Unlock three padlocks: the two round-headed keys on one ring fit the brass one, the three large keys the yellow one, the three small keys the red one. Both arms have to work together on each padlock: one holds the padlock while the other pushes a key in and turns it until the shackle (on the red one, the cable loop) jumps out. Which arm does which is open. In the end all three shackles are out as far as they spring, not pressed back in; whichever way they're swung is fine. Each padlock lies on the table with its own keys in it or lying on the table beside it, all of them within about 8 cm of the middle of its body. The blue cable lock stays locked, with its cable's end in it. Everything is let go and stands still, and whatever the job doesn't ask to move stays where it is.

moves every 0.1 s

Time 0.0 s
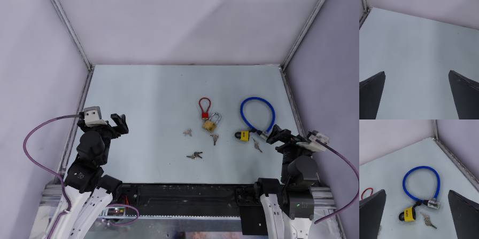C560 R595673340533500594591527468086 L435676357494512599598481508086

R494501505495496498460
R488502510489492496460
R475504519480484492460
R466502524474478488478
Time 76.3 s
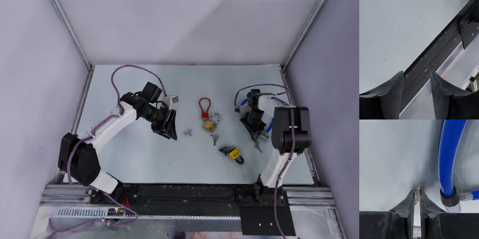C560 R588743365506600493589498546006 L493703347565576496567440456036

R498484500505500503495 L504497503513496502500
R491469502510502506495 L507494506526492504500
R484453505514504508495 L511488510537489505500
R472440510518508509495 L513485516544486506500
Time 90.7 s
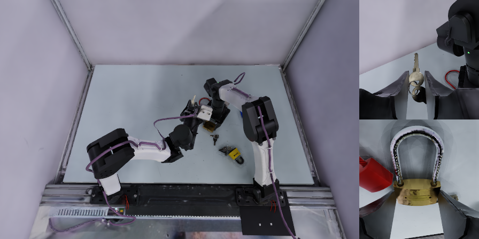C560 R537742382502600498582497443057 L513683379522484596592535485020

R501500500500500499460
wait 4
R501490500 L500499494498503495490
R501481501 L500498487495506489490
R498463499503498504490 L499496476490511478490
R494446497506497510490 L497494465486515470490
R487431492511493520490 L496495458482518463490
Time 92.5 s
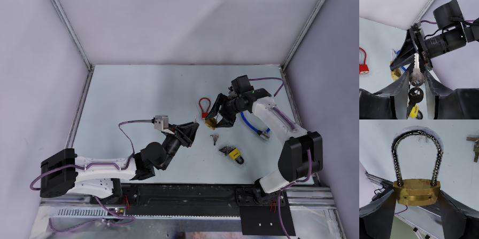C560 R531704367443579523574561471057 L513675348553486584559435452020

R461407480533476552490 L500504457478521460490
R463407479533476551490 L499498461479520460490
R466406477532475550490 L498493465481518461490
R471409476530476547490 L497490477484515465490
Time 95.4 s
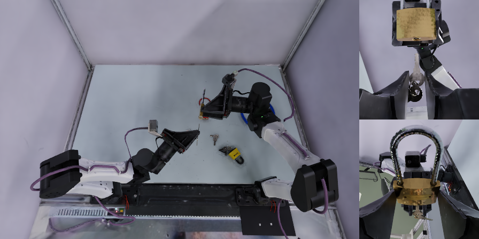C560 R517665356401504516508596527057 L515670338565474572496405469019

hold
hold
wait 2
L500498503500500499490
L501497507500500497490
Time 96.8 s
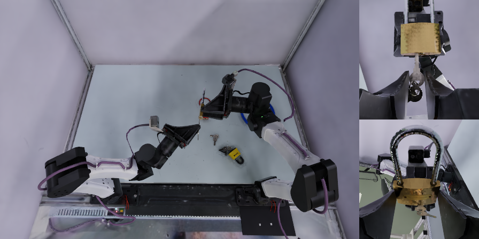C560 R517665356401504516508596527057 L516670344562473573493405471019

L501494498500502496490
L501494497501501497490
L501495497501501497490
L501495498501501497490
L501495498501501497490
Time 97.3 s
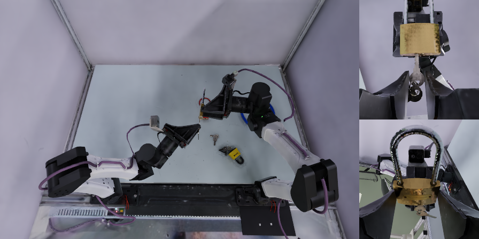C560 R517665356401504516508596527057 L516670344563473573492405471019

L500495498501501497490
L500495497
L500495497
L500495497
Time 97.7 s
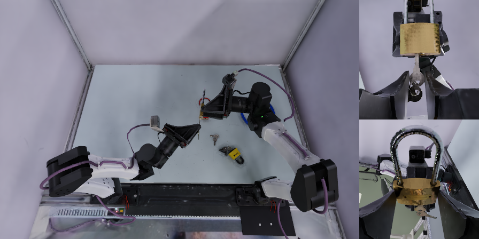C560 R517665356401504516508596527057 L516670344562472573491405471019

L499495498
L499496499
L499496499
L499497499
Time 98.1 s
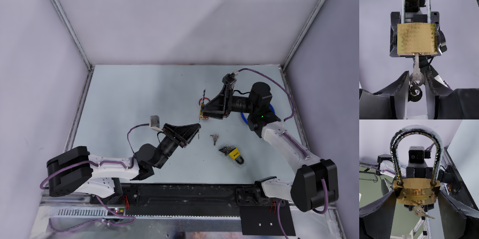C560 R517665357401504517508596527057 L516668344562469572488405470019

hold
L501507501499500503490
L502509502498500504490
L502510501498500505490
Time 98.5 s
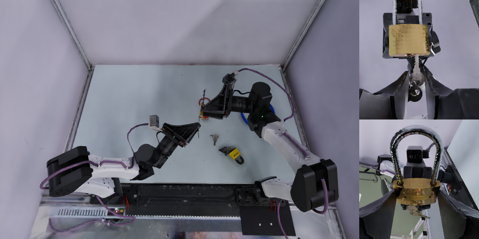C560 R517665357402504517508596527057 L515666343561467572486406469019

L503510501498500505490
L502508501498500504490
L501506501499500503490
L500503501
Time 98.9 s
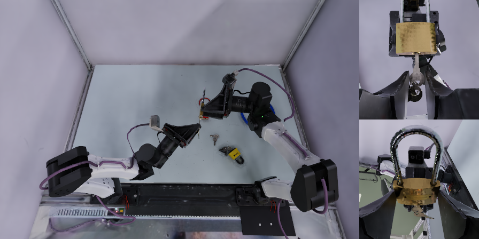C560 R517665357402504517508596527057 L516669344563471572489405471019

hold
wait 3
L500498498
L501498497
L501498497
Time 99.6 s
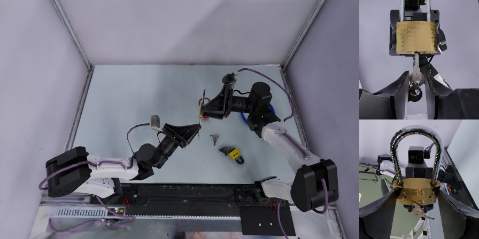C560 R517665356401504517508596527057 L516669343563471572490405471019

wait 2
L499499502
L499499502
L499499502
L499499502
L499499502
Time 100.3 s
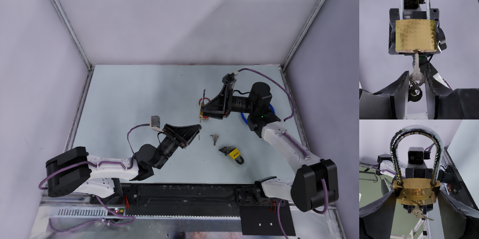C560 R517665356401504517508596527057 L516668343563471572489405471019

hold
hold
hold
hold
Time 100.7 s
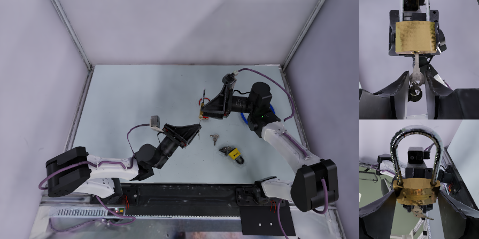C560 R517665356401504517508596527057 L516668343563471572490405471019

hold
L500499502
L500499505
L502498505
L503499504
L504502504
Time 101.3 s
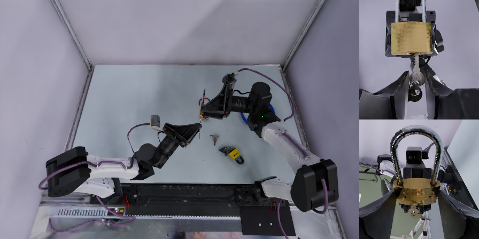C560 R517665357402504517508596527057 L516667343562470572489405470019

L504503504
L503504506
L501503507
L500504507
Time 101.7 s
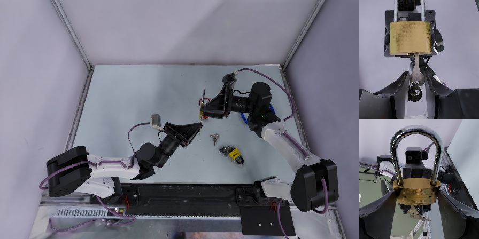C560 R517665357402504517509596527057 L517667343563470572489405470019

L500504506
L500504506
L500504505
L500504505
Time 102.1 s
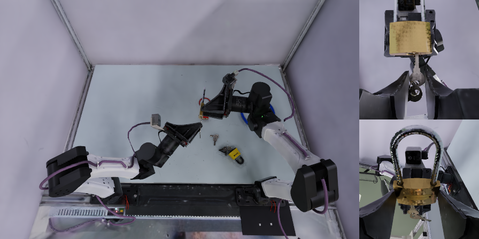C560 R517665357402504517509596527057 L517667344563470571489405470019

L500504505
L500504505
L500504505
L500504505
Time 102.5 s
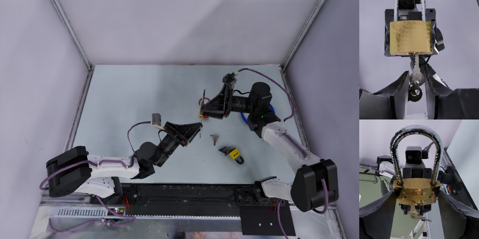C560 R517665357402504518509596527057 L517667344564470570489405470019

L500503504
L499502503
R500500498 L498501502
R500500498 L498500502
L498500502
R500500498 L498500502
L498500502
L498500502
L498500502
L498500502
L498499502
L498500502
L498500499
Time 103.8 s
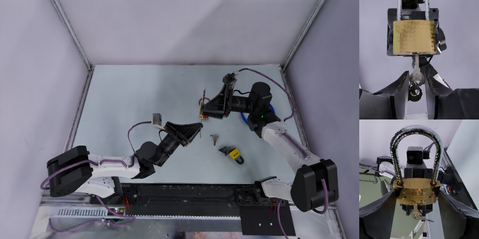C560 R517665357402504518509596527057 L518668344565471571489405471019

L497501496
L497502495
L497502493
L496503490
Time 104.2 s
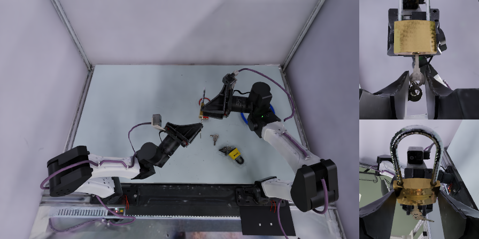C560 R517665357402504517508596527057 L518668344564471572489405471019

L496503490
L496503492
R500500502 L495503493
R500500503 L495503494
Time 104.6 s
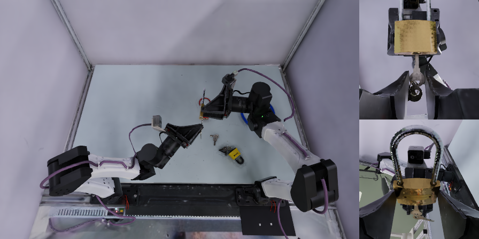C560 R517665356401504515508596527057 L518668343563472572489405472019

R500500503 L495503494
R500500503 L495503494
R500500503 L496502494
R500500503 L498499494
R500500503 L502497493502503499490
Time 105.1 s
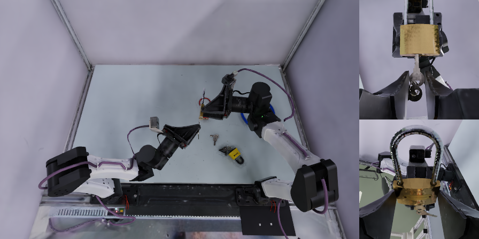C560 R517665356401504515508596527057 L515669343561472574491405472019

R500500504 L504497492502504499490
R500500504 L504497493501504499490
R500500504 L504499494501503500490
R500500503 L504501495500503501490
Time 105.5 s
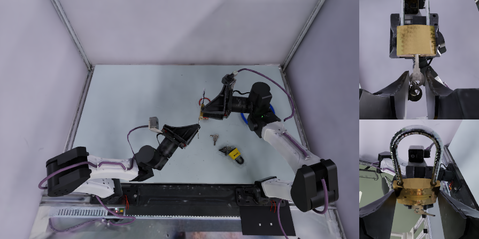C560 R517665356401504515508596527057 L515668343560471574490405471019

R500500503 L504501496500503501490
R500500503 L504501497
R500500503 L504502497
R500500502 L503502498
L503502499
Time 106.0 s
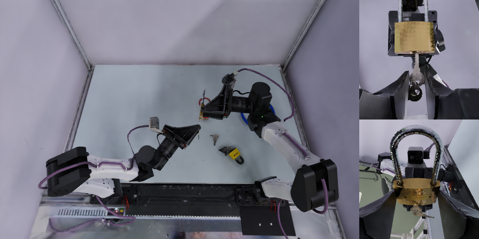C560 R517665356401504516508596527057 L516668342562470573489405470019

L502502499
L502502500
hold
hold
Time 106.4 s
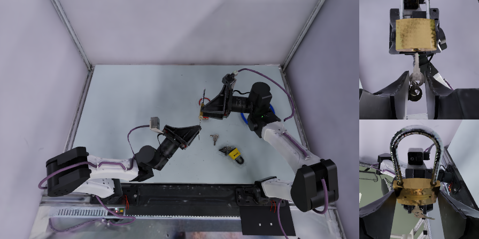C560 R517665356401504516508596527057 L516669342562471573490405471019

hold
hold
L500498500
L499498500
L499498500
L499498501
L499498501
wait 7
L499498501
L498498503
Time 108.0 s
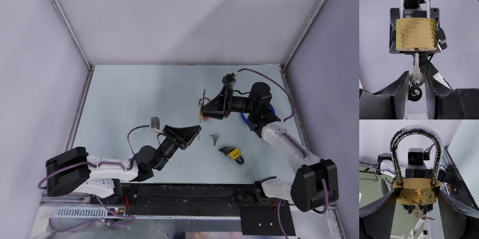C560 R517665356401504516508596527057 L516669342563471573490405471019

L498498503
L498499504
L498501504
L499502505
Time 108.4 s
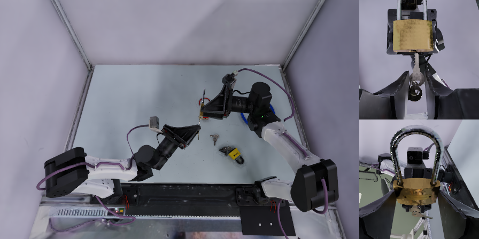C560 R517665356401504516508596527057 L515668342562471572489405471019

L500502503
L500502503
L500503503
L500502503
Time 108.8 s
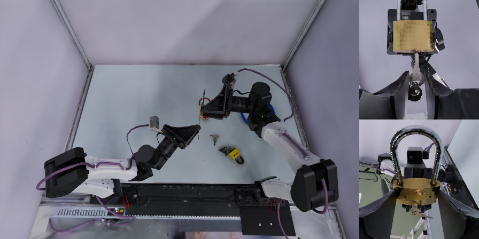C560 R517665356401504516508596527057 L515668342563471572489405471019

L500502503
L500502502
hold
hold
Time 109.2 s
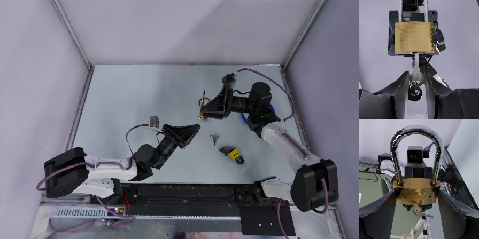C560 R517665356401504516508596527057 L515668343563471572490405471019

hold
L503501499
L505501498
L505501498
L505501498
L503500499
L502499499
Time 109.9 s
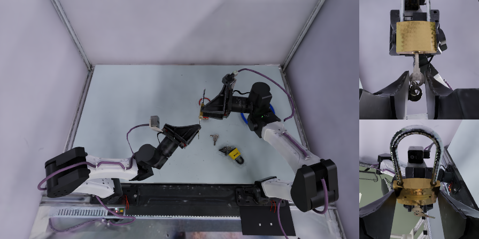C560 R517665356401504516508596527057 L516669343563472572490405471019

L502499499
L502499498
hold
hold
L498497501
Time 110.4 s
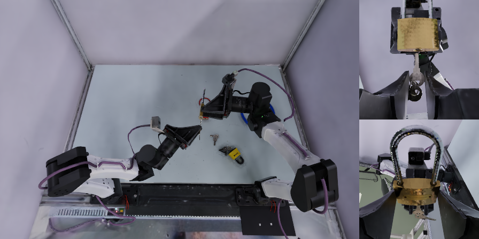C560 R517665356401504516508596527057 L517669342563472572491405472019

L498497501
L499497501
L499498500
hold
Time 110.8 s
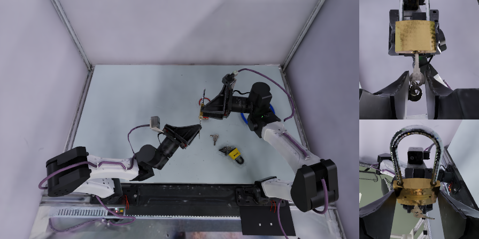C560 R517665356401504516508596527057 L516668343562471573490405471019

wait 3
L500501501
L499501503
L500501504
L501500504
L502500505
L503499505
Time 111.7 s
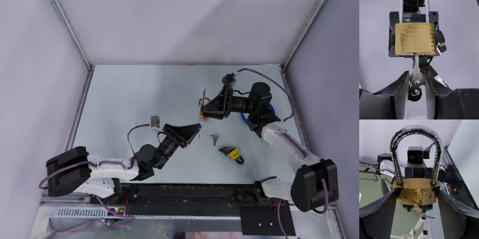C560 R517665356401504516508596527057 L516668343562471573490405471019

L504500504
L504499503
L503500503
L501500503
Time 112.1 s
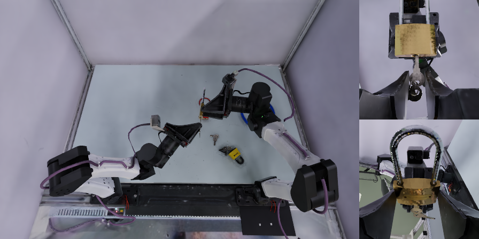C560 R517665356401504517508596527057 L517668344561471573490405471019

L501500503
L501500502
L501500502
hold
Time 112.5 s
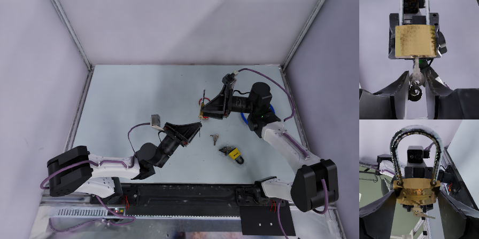C560 R517665356401504517508596527057 L517668345562471573490405470019

hold
hold
hold
hold
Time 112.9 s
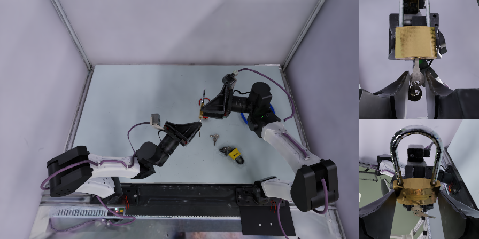C560 R517665356401504517508596527057 L517668345562471573490405471019

hold
hold
hold
L501500502
L502499505
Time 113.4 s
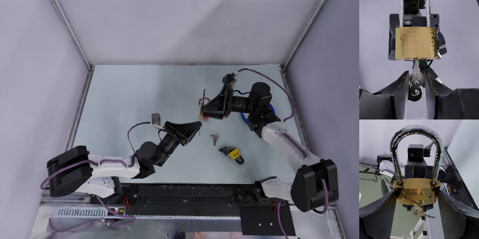C560 R517665356402504517508596527057 L517668346562471573489405471019

L502498507
L502497509
L502497507
R499500497 L503497508
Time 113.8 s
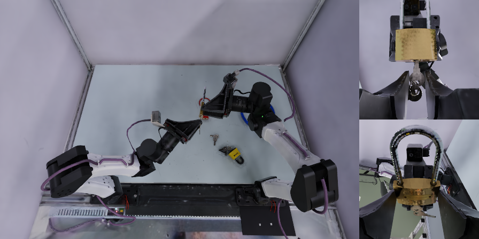C560 R518665358402504519509596527057 L517667347563472572490405471019

R499500496 L503496509
R499500496 L502496509
R498500495499497500490 L502496508
R497500493499496500490 L501496506
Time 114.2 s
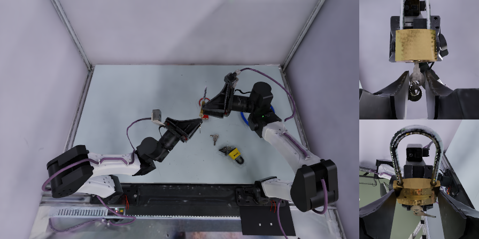C560 R518665358402504520509596527057 L517667348564472571490405471019

R497501493499496500490 L501496505
R497501493499496500490 L501496505
R497501493499496500490 L501496505
R498501493499496500490 L501497505
R498501493499496500490 L501497505
R498501493499496500490 L500497504
R497501493499496500490 L500497504
R497501493499496500490 L500497504
R498501493499496500490 L500497503
R498501493499496500490 L500497503
